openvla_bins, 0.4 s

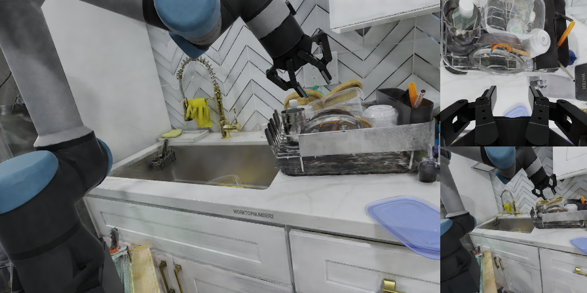R 204 -137 525, 66 62 42, 74 -47 -48, 44. Camera 320, -18 -94 -30

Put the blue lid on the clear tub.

135 176 64 101 152 76 133
